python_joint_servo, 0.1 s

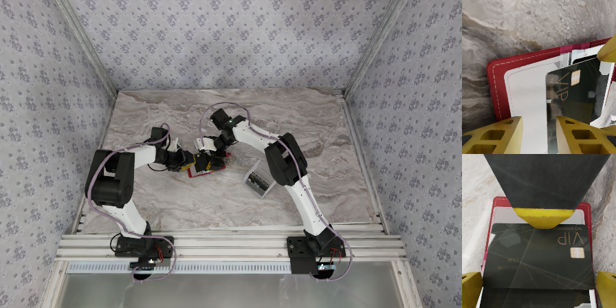R joints 39 137 110 -46 -37 -64, 341 101 37, -20 62 -76, 95 32 0, 84. L joints -8 100 49 -18 38 -29, 324 164 24, 20 -63 -75, 18 -73 66, 22. Camera -167 -1 955, 50 0 -87, 0 -100 0
right.servo_j([0.674, 2.395, 1.925, -0.809, -0.654, -1.121])
right.gripper.move(0.084)
left.servo_j([-0.142, 1.751, 0.853, -0.316, 0.655, -0.503])
left.gripper.move(0.022)

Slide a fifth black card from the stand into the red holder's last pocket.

right.servo_j([0.682, 2.415, 1.955, -0.804, -0.663, -1.092])
right.gripper.move(0.082)
left.servo_j([-0.145, 1.758, 0.845, -0.334, 0.620, -0.514])
